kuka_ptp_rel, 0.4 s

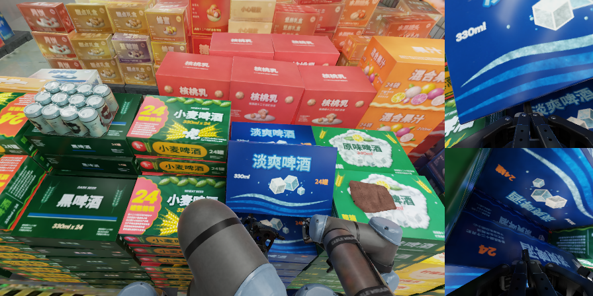R joints -102 -68 -146 -180 238 -36, 291 -298 1040, 79 39 -48, -54 81 -23, 0. L joints -148 -120 -143 47 140 -9, 304 -99 1036, 92 -4 -39, -17 -93 -33, 0. Camera -88 29 1857, 67 -1 -74, 1 -100 2

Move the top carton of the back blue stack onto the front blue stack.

R: PTP_REL {A1 -4.53, A2 -4.83, A3 -0.77, A4 4.85, A5 -5.72, A6 -5.96}
R: GRIP(0.4)
L: PTP_REL {A1 -0.81, A2 -2.12, A3 -0.04, A4 1.58, A5 0.65, A6 -0.76}
